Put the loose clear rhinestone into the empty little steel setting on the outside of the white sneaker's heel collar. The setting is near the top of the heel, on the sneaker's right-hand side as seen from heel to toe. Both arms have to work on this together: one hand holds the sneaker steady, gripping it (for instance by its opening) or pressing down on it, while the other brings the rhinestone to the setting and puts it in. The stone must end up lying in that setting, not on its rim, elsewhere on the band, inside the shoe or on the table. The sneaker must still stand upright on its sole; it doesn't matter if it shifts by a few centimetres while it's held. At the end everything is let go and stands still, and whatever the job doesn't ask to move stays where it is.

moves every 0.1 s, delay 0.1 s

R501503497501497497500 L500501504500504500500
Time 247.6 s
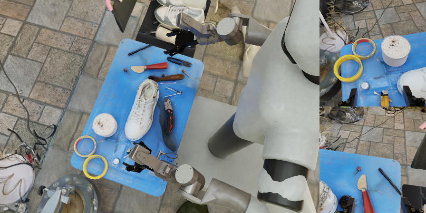C574 R505755385420558512514498599070e636705361 L473757277428558537545499590071e593704217

R502507493502494494500 L500502508501507500500
R502509489504489492500 L499503511501511501500
R503511487505487490500 L500504513501514501500
R503513487506486488500 L500505514501515501500
R502512486506486488500 L499505515501515501500
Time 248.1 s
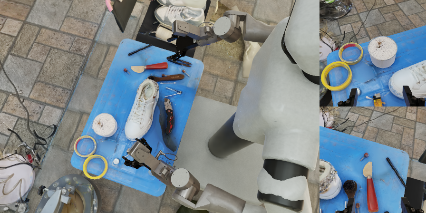C574 R508762380429571503495491599070e634705370 L474758283436557552562497579071e587703212

R502512486506486489500 L499505515501515501500
R503513486505486489500 L499505514501515501500
R503514487505486489500 L499505514501514501500
R502513488506486489500 L499505514501514501500
R502513487506486488500 L499504515501515501500
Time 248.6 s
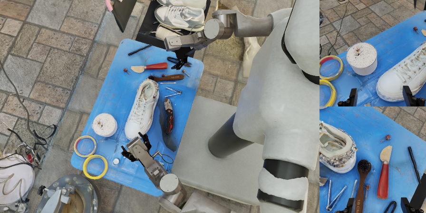C574 R510769373446584495469486594070e625705384 L474760291452554569580496559071e575703206

R502513487506486488500 L498504514501515501500
R502512488506486489500 L498504514502515501500
R502512488505486489500 L498505515502514501500
R502513489505486489500 L498505514501514501500
R501513490506486489500 L498505515501515501500
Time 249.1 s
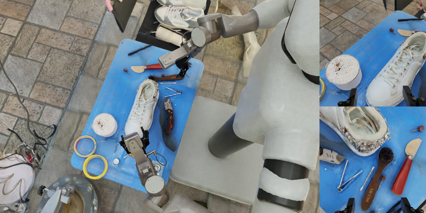C574 R513776366467594491444488582070e610705396 L475762299471551581593496536071e562704205

R501513489506486489500 L498504514501515501500
R501512489506486489500 L498504514501514501500
R501513490506486489500 L497504514501514501500
R501513490506486489500 L497505515501515501500
R501512489506486489500 L497504516501515502500
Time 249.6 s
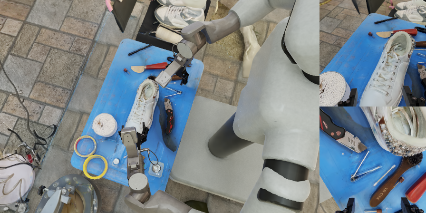C574 R516783359490599495424496565070e591703402 L475765306494549587600497509071e548706210

R500512489506486489500e458497494 L497504516502514502500
R498507495504492494500e475500493 L498504516502514501500
R497502497502498498500 L498504515501514500500
L497502510500508501500
L497501509501507501500
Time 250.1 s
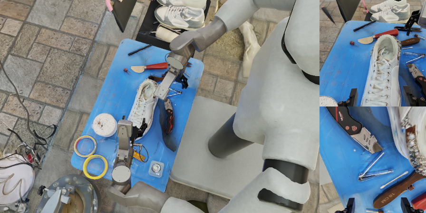C574 R516786356500600500416500555070e579702401 L475766313513547587599498487071e535707218

L500503509501509500500e477494512
L498502510501509500500e474493513
L498502505500506501500
L499502505500505501500
L501502506500506500500
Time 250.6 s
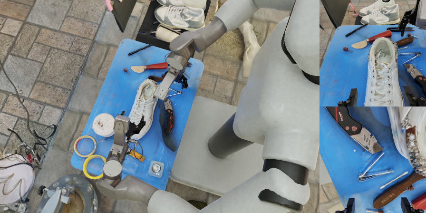C574 R516787356500600500416500555070e579702401 L475768316523546586597499474071e526705224

L500501507501506500500
L499501507501506501500e481491511
Re504503498 L499502506500505501500e481490508
Re504503498 L498503501499503501500
hold
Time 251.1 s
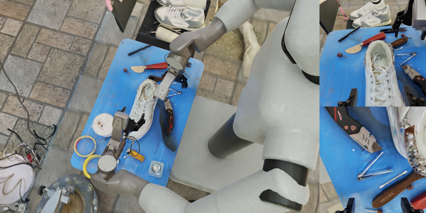C574 R516787356500600500417500555070e579702401 L475768319530545584594501466071e520703228

hold
hold
hold
hold
hold
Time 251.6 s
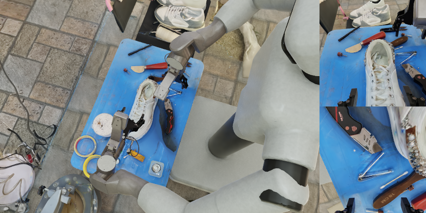C574 R516787356500600500417500555070e580703400 L475768319530545584594500466071e520702228

hold
R500505491499500501460 L503503505
R500511483499500501460 L505506509
R502516474500500500460 L507509513
R502516474500500499469 L508510513
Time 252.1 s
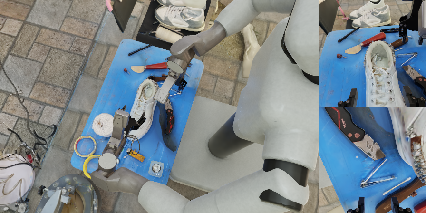C574 R516790351499600500417499555029e580705397 L476770322530545584594501466071e520703230

R503515476500499499481 L508509512e496498506
R502510486500500500492 L505507507e494496503
R502509488 L504507504
R501509490 L502506504
R501508490e505508484 L503505506
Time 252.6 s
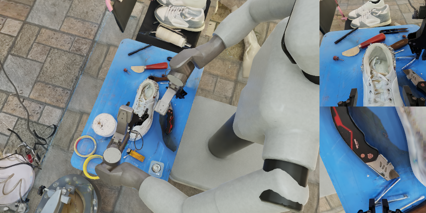C574 R517796343500600500416500555010e579709389 L479773326531545584594500465071e519703232

R501506492e506508485 L503504505
R503506491 L502503504
R501505493 L502504504
R500505495 L502504504e495497503
R500504495 L502503504e495497502
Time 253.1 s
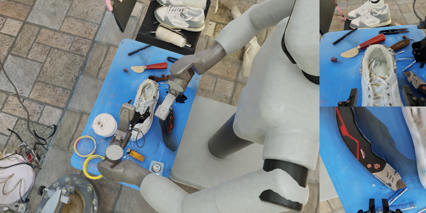C574 R517798339500600500416500555010e580712384 L480775329530544584594500466071e519703234

R500504496 L501504501
R500502497e504504491 L500502500
Re504503493
R501501498
hold
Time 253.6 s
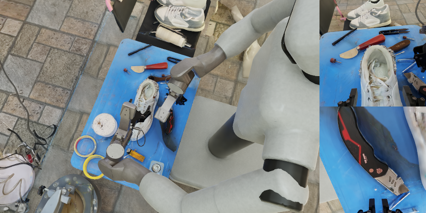C574 R517799338500600500416500555010e581713381 L481775330531545584594500465071e518703235

hold
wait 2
R500503500 L502507504
R501507500 L503513509499501499500
R503511501 L505515512
R503512501 L503512511
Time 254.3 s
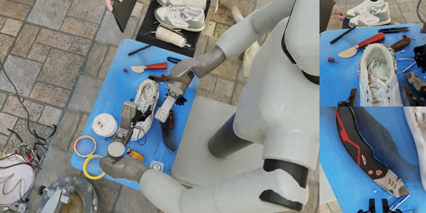C574 R517802338499600500416499555010e582713380 L482779332532546583594500465071e518703239

R503511501 L503511507
R503509500e506504489 L502509506
R502507500e507504488 L501507505
R504507498 L501506505
R503506499 L501506504
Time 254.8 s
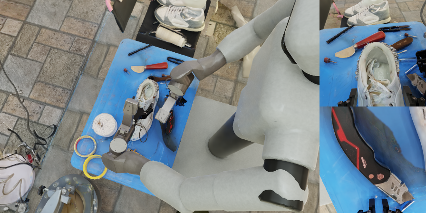C574 R517806339499600500416500555010e584715377 L483783335532546583594499465071e517703246

R502505500 L501505503
R501505500 L501502502
R501506500
R501504500e503502492
R501502500e503502493
